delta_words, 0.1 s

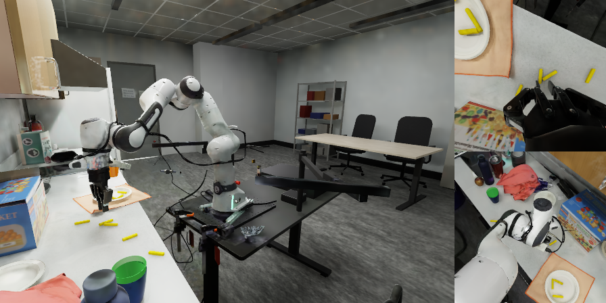R -489 406 845, 1 100 1, 80 0 -60, 29. Camera 612, 0 21 98, 100 0 0

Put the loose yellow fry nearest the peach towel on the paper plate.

R right 1 down 2 away 1 tipaway 0 close 1
